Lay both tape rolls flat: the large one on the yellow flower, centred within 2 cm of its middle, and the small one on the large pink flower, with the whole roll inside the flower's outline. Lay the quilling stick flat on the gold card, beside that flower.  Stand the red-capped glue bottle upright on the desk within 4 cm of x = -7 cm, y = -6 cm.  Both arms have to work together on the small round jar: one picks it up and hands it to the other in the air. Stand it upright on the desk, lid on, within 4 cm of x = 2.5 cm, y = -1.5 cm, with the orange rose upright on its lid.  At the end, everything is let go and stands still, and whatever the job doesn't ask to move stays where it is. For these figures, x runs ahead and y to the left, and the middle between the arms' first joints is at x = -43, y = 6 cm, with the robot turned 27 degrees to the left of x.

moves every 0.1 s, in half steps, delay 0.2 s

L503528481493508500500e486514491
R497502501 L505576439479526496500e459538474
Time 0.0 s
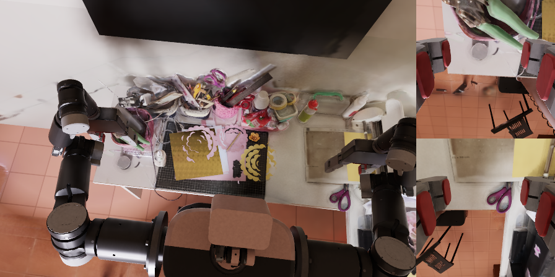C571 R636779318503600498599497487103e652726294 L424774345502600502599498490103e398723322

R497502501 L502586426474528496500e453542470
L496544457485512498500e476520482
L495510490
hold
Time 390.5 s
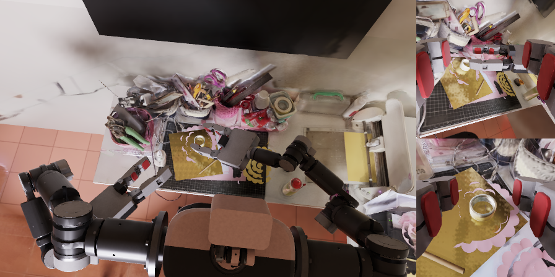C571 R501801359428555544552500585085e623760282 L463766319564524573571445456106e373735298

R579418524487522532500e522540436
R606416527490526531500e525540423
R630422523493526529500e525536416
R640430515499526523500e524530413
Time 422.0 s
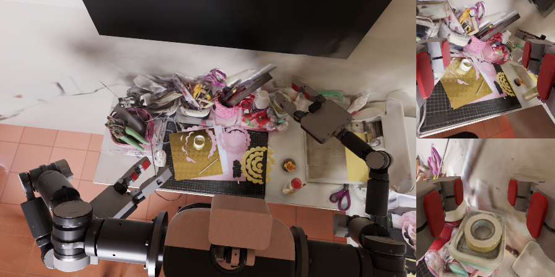C571 R585768396445531577581498558072e643765264 L463766319564524573571445456106e373735298

hold
hold
hold
hold
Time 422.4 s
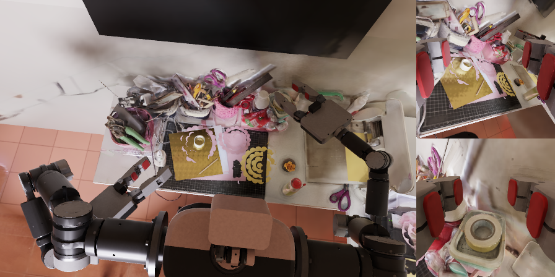C571 R585768396445531577581498558070e643765264 L463766319564524573571445456106e373735298

hold
hold
hold
hold
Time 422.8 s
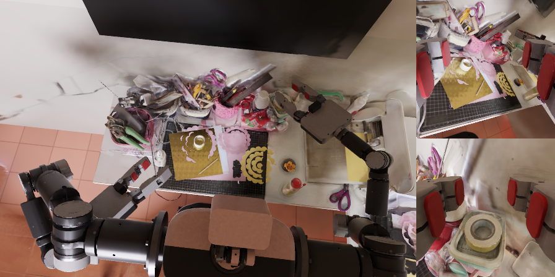C571 R585768396445531577581498558072e643765263 L463766319564524573571445456106e373735298

R500510500505500503500
R501520498508500505505
R499520497
R498516499502500504508
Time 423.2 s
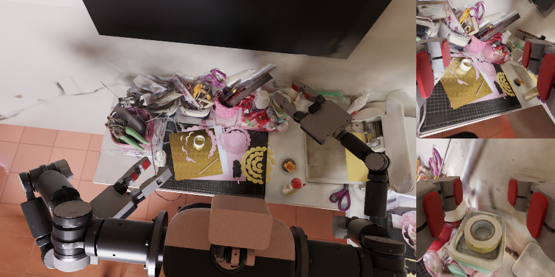C571 R585770395444528578581497559071e641766262 L463766319564524573571445456106e373735298

R500516500505500503508
R501520498507500504500
R499518497506500506500
R499514497
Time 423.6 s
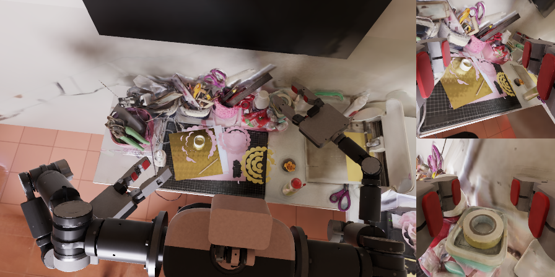C571 R585773395444524579581496559078e638769258 L463766319564524573571445456106e373735298

R500512500503500502507
R500510500
R501512498502500504500
R501510498
